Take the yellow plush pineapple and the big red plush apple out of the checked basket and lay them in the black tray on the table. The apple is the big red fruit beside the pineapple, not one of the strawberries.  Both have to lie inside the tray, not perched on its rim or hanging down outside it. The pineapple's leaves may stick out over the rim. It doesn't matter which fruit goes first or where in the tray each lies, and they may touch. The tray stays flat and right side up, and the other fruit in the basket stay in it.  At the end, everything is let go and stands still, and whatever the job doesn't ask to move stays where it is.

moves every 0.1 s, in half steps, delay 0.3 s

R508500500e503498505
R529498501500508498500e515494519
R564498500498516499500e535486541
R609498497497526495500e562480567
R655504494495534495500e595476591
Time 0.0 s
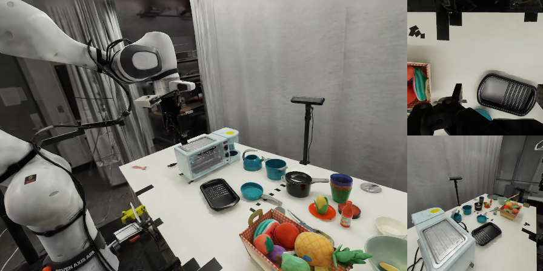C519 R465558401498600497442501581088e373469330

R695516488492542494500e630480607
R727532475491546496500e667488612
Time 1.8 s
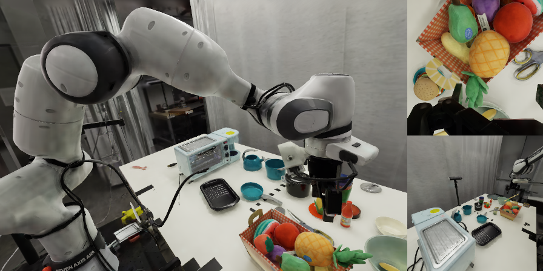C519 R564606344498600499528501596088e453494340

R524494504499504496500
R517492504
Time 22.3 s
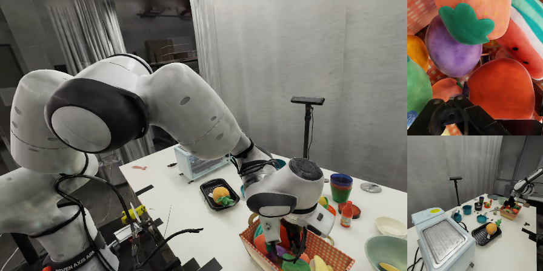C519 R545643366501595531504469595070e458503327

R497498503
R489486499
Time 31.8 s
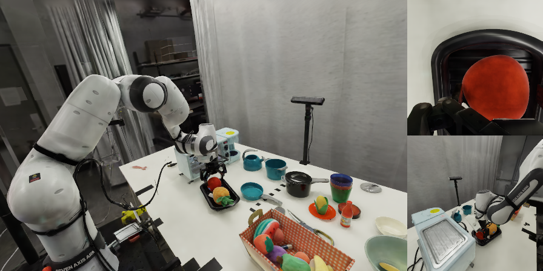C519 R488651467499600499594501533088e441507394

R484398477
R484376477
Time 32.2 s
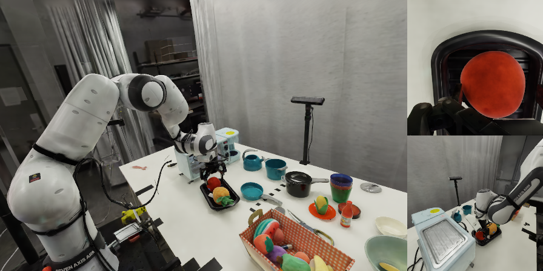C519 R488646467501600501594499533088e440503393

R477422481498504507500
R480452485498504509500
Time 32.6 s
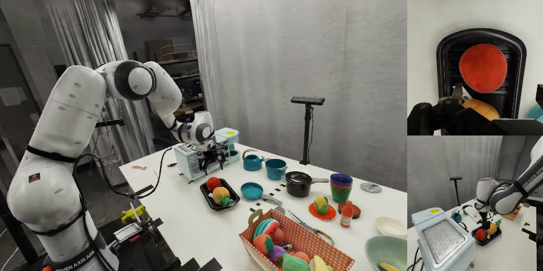C519 R490631468504600501594496534088e435495389

R486482495499504511500
R487482497498504509500
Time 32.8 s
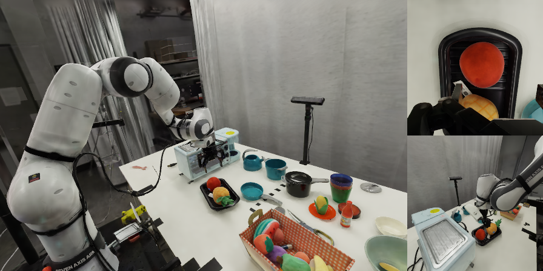C519 R490629467504600501594496534088e435494388

R487484497498504509500
R487484497498504509500
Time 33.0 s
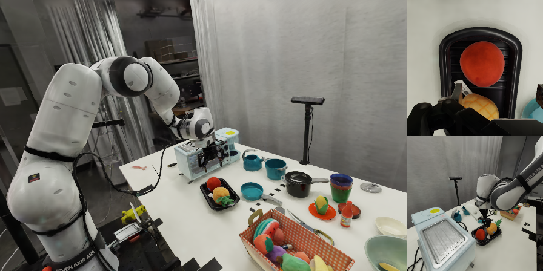C519 R490629467504600501594496534088e435494388

R485486498498504509500
R485486498498504509500
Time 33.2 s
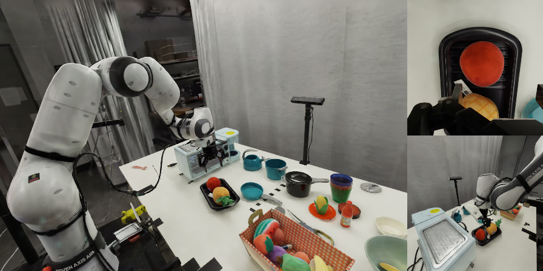C519 R490629467504600501594496534088e435494388

R489486497500502508500
R493488498
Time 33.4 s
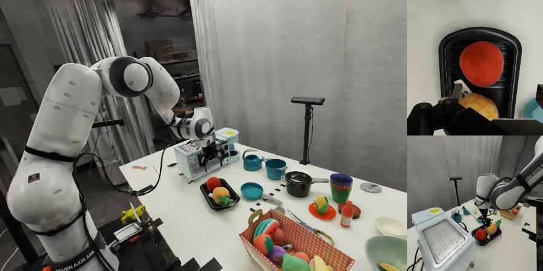C519 R489629467503600500594497533088e435494388

R497494497
R499498496
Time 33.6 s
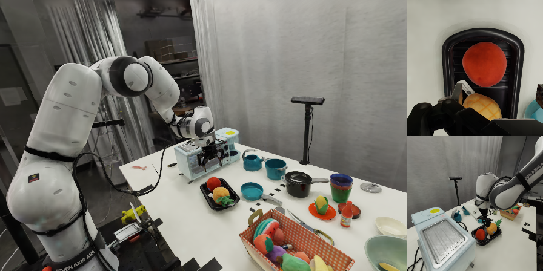C519 R488627468501600500595499532088e435493387

hold
R498504499
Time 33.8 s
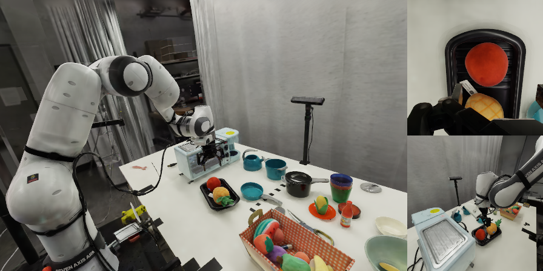C519 R488627467500600500595500531088e435493387

hold
hold
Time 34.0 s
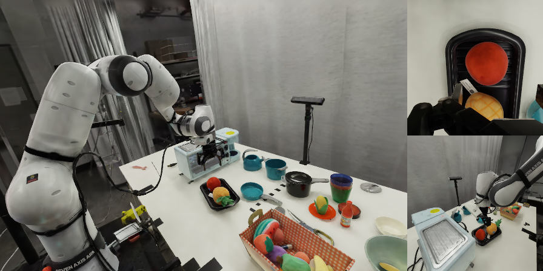C519 R488627467500600500595500532088e435493387

hold
hold
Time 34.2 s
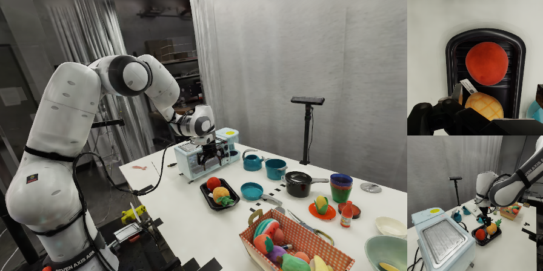C519 R488627467500600500595500532088e435493387

hold
hold
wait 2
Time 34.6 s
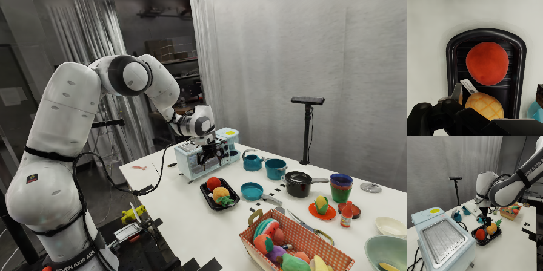C519 R488627467499600500595501532088e435493387

hold
hold
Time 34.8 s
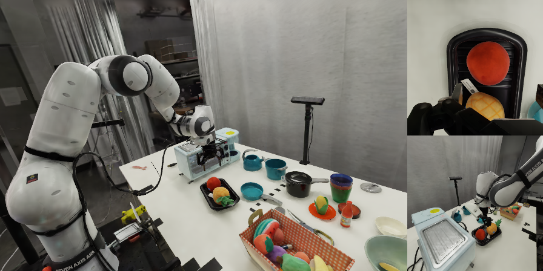C519 R488627467499600500595501532088e435493387

hold
hold
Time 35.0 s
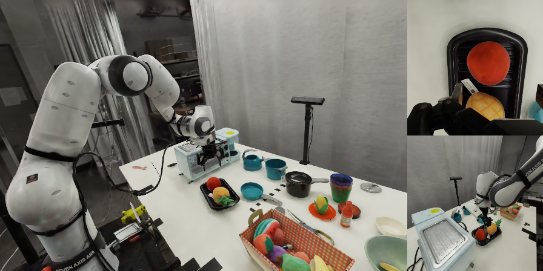C519 R488627467499600500595501532088e435493387

hold
hold
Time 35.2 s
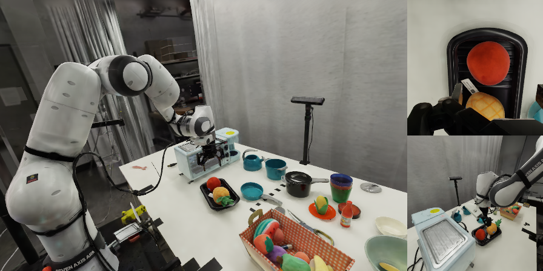C519 R488627467499600500595501532088e435493387

hold
hold
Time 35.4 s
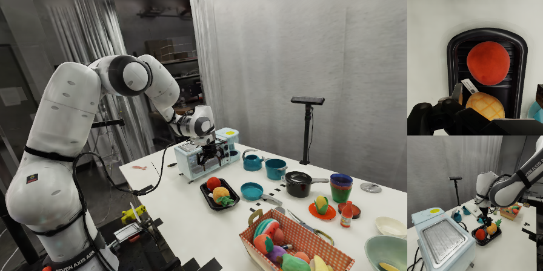C519 R488627467499600500595501532088e435493387

hold
hold
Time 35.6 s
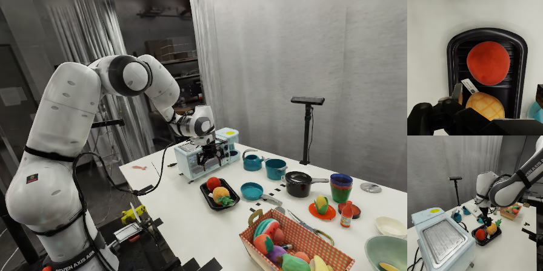C519 R488627467499600500595501532088e435493387

hold
hold
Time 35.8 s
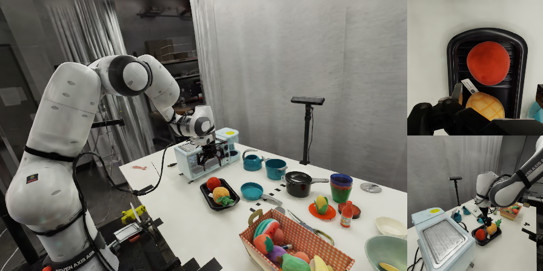C519 R488627467499600500595501532088e435493387

done
